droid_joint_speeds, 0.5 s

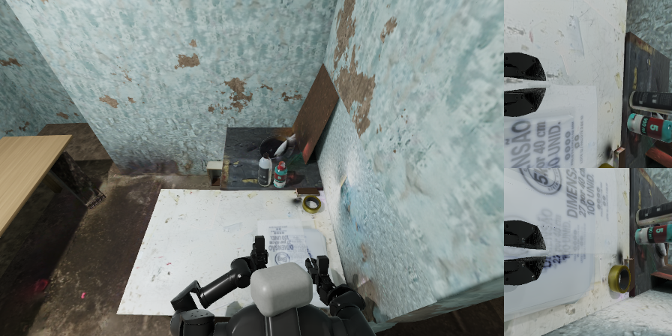R joints 32 -21 -4 -146 -38 53 -26, 367 -246 128, 77 -1 -64, -1 -100 -1, 9. L joints -27 27 -59 -113 73 24 76, 468 22 128, 77 -2 -64, -2 -100 0, 9. Camera -59 78 1353, 67 -3 -75, -5 -100 0

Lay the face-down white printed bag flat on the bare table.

[-0.06, -0.01, 0.18, 0.04, 0.04, -0.05, -0.09, 1.00, 0.05, 0.13, 0.04, -0.06, 0.00, -0.04, -0.06, 1.00]
